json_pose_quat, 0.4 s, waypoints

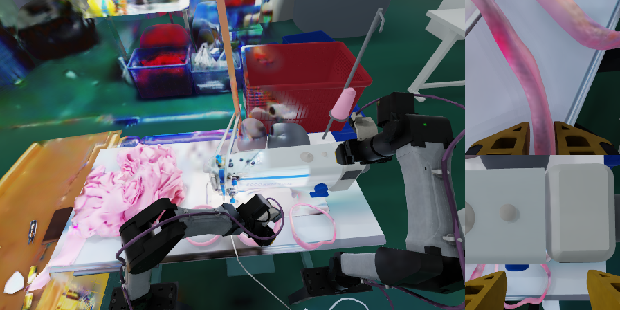R 272 -357 399, 46 0 -89, 0 -100 0, 55. L 150 -119 117, -9 -60 -80, -77 -47 44, 13. Camera -91 11 907, 62 -3 -78, -8 -100 -3
{"right": {"position": [0.272, -0.357, 0.399], "rotation": [0.002, 0.972, 0.001, 0.235], "gripper": 0.055}, "left": {"position": [0.150, -0.119, 0.117], "rotation": [0.303, 0.851, -0.418, 0.097], "gripper": 0.013}}

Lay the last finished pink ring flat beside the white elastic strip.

{"right": {"rotation": [0.001, 0.972, 0.001, 0.234]}, "left": {"position": [0.152, -0.123, 0.122], "rotation": [0.308, 0.848, -0.419, 0.104], "gripper": 0.000}}
